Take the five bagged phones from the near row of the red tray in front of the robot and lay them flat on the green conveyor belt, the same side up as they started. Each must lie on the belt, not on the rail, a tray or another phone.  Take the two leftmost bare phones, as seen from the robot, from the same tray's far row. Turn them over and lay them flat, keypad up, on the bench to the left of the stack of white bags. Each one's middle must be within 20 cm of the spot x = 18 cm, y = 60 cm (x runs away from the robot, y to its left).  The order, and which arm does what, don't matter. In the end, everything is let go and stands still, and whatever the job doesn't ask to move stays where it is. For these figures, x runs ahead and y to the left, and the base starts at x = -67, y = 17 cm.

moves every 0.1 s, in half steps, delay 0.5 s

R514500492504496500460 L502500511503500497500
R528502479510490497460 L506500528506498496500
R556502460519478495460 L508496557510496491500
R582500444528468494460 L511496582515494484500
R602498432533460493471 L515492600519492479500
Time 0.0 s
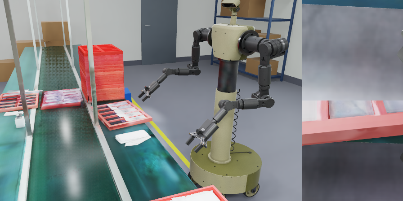C520 R476695788429564472463500593080e603644841 L556702595433568471461500592079e682644643 E500545

R613498424535454492486 L515490611521490478500
R619498422533450492500 L517492616521490478500e452496531
R616496423531448493500 L516488613519490478500e451494515
R615496425531448493500 L517488612518492477500
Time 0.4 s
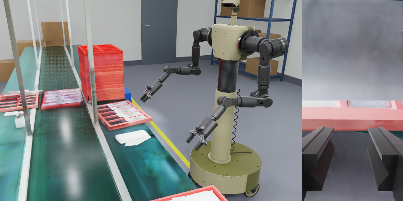C520 R484694783433569471453492588023e604644841 L558701603438574474459498591079e679644647 E500545

R616496423528448494500 L516488613518490477500
R617496421524446492500e459494473 L515488615518490477500e436482531
R616494423523444492500e451490466 L513486615518490477500e438480517
R613492424519442495500 L515486611516490476500
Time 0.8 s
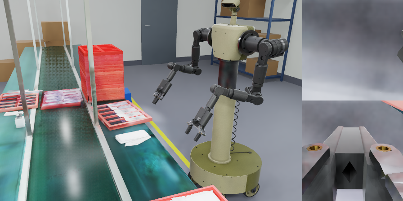C520 R510694767449580469425476561000e604643840 L561699626452586482451491587079e669644656 E500545

R615494425517442494500 L516484613516490476500
R618496423516442493500 L517484616516490474500e431474484
R616494423511442494500 L516486613515490473500e425470471
R615494425509442493500e468480438 L516486609512490475500
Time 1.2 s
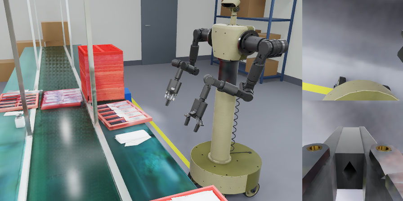C520 R535693751466589469406471521000e597642833 L564696650469595490443490581079e656640664 E500545

R613492426507442492500e470476435 L514484606511492476500
R590494440505452493500 L512486590510494480500
R575496452502462494500 L510488573508494484500e444460478
R552498466501474498500 L506492550506496490500
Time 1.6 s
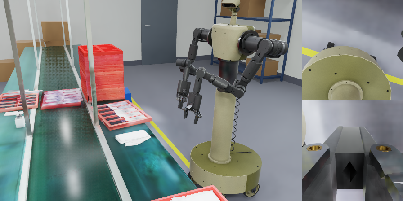C520 R560692735484594470406476475000e591640822 L568694675488599501434492574079e642634665 E500545

R529498479500484500500 L503494531505500493500
R512500492500492500500 L502496518e487488495
L500498506
L502500505
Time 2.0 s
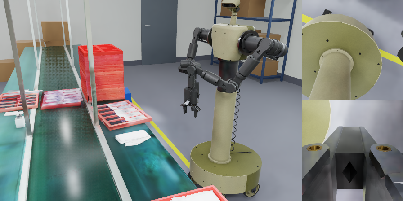C520 R582691721502596471422484440000e588636809 L571691695505600508428498569079e628626661 E500545

L502500505
L502500505
hold
B504497499
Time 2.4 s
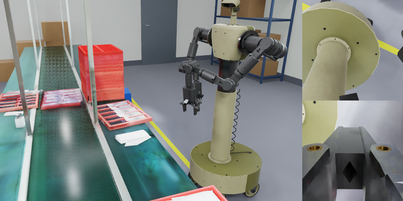C520 R587690717506596472428485432000e588635806 L571691700510599511427500568079e623622660 E500545

B508494497
B512491496
B515489495
B515488495
B515488494
B515488494
B515488494
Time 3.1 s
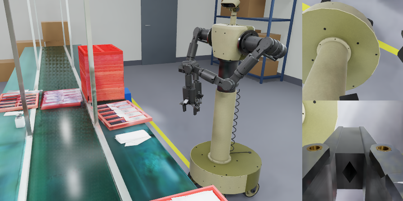C520 R587690717506596472429485432000e587635806 L571691700510599510427500568079e622622660 E500545

B515488494
B515488494
B515488494
B516488494
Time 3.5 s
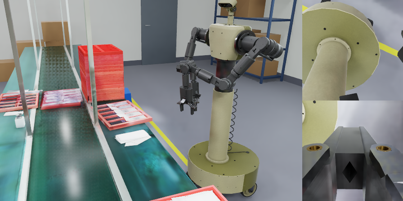C520 R582690719505596472428484432000e583635808 L566691702510599510428500569079e616622661 E500545

B516488494
B516488494
B515488494
B515488494
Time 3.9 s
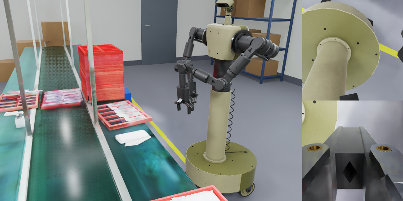C520 R577690722505596472427484433000e579635810 L561691705510599510428500570079e611622663 E500545

B515488494
B515488494
B515488494
B515488494
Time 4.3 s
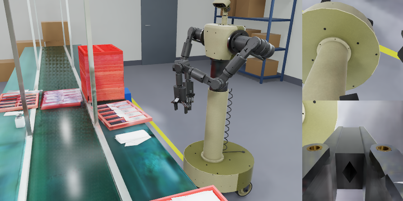C520 R572690724505596472426484434000e575635812 L555691707510599510429500571079e605622665 E500545

B515488494
B516488494
B516488494
B516488494
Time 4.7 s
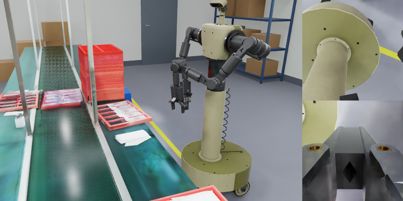C520 R567690726504596472426484435000e571635815 L550691710510599510430500571079e599622667 E500545

B515488494
B515488494
B515488495
B515488495
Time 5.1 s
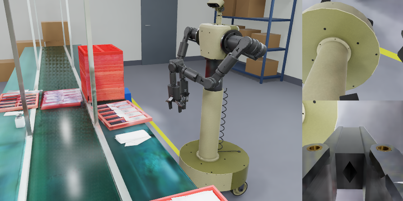C520 R562690729504596472425484436000e567635817 L545691713510599510431500572079e594622669 E500545

B515488494
B515488494
B515488494
B516488494
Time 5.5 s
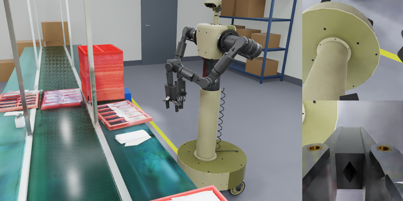C520 R557690731504596472424484437000e563635819 L540691715510599510432500573079e588622671 E500545

B516488494
B516488494
B515488494
B515488494
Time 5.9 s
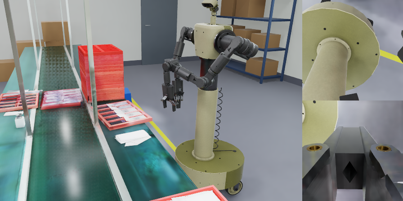C520 R552690734503596472423484438000e560635822 L535691718511599510433500574079e583622674 E500545

B515488494
B515488494
B516488494
B516488494
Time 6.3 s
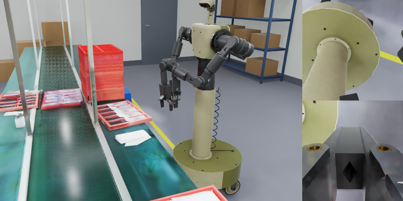C520 R547690737503596472423484438000e556635824 L530691721511599510433500575079e577622676 E500545

B516488494
B515488494
B515488494
B515488494
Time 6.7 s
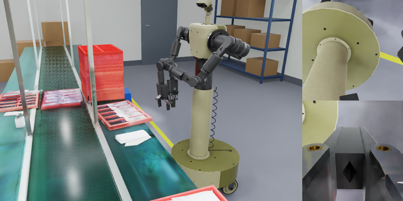C520 R543690739503596472422484439000e552635827 L525691724511599509434500575079e572622678 E500545

B515488494
B515488494
B515489494
B516489494
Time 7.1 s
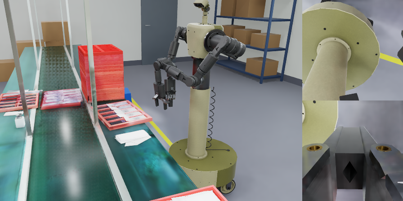C520 R538690742502596472421484440000e548635830 L520691727511599509435500576079e566622681 E500545

B516489494
B516488494
B515488494
B515488494
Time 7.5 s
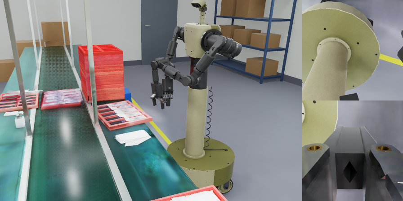C520 R533690745502596472421484441000e544635832 L515691730511599509436500577079e561622683 E500545

B515488494
B515488494
B516488494
B516488494
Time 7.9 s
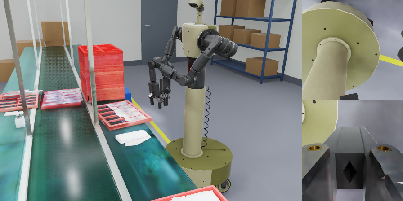C520 R528690748502596472420484442000e541635835 L510691733511599509437500578079e555622685 E500545

B516488494
B515488494
B515488495
B515488495
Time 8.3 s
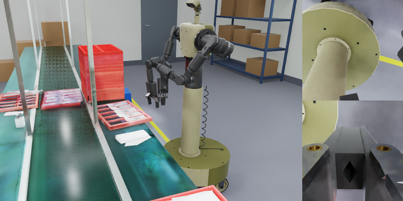C520 R524690751501596472419484443000e537635838 L506691736511599509438500578079e550622688 E500545

B515488494
B516488494
B516488494
B516489494
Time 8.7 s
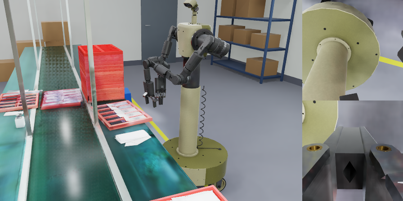C520 R519690754501596472419484444000e534635841 L501691739511599509439500579079e544622691 E500545

B515489494
B515489494
B515488494
B515488494
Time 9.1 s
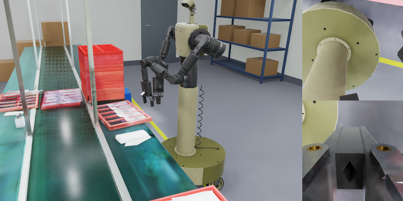C520 R515690757501596472418484445000e530635843 L496691742511599509440500580079e539622694 E500545

B516488494
B516488494
B516488494
B515488494
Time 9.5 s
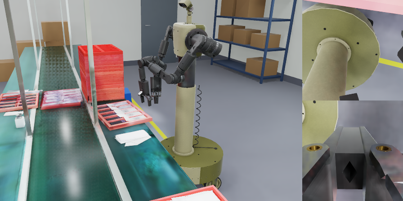C520 R510690759500596472417484446000e526635846 L491691745511599508441500581079e534622696 E500545

B515488494
B515488494
B515488494
B516488494
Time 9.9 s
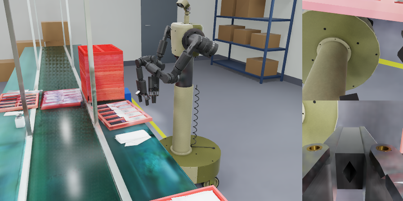C520 R505690763500596472417484447000e523635849 L486691749512599508442500581079e529622699 E500545

B516488494
B516489494
B516489494
B515489494
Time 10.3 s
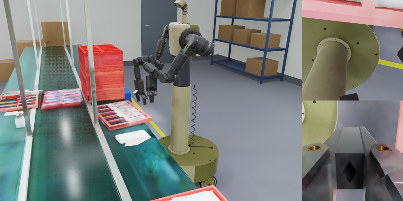C520 R501690766500596472416484448000e519635852 L482691752512599508443500582079e523622702 E500545

B515488494
B515488494
B515488494
B516488494
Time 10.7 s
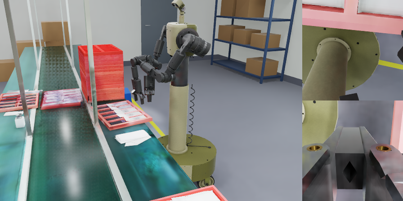C520 R496690769499596472415484449000e516635855 L477691756512599508444500583079e518622705 E500545

B516488494
B516488494
B516488494
B515488494
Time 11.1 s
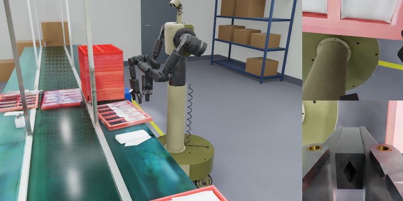C520 R492690772499596472415484450000e513635858 L473691759512599508445500583079e513622708 E500545

B515488494
B515489494
B515489494
B516489494
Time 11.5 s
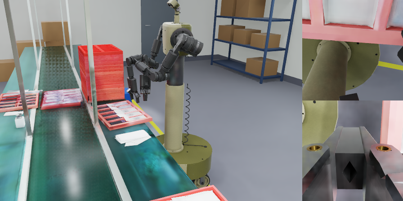C520 R488690776499596472414484451000e509635861 L468691763512599508446500584079e508622711 E500545

B516488494
B516488495
B516488495
B515488494
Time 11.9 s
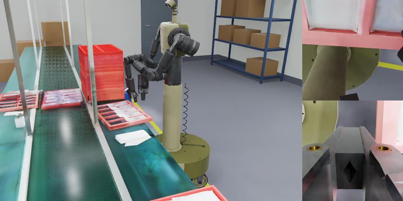C520 R483690779498596472414484452000e506635864 L464691766512599508447500585079e503622714 E500545

B515488494
B515488494
B516489494
B516489494
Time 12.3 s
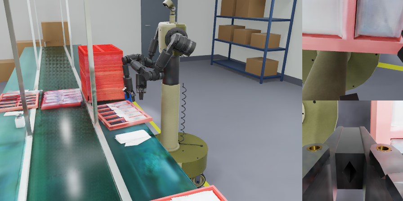C520 R479690782498596472413484453000e503635868 L459691770512599507448500585079e498622717 E500545

B516489494
B515488494
B515488494
B515488494
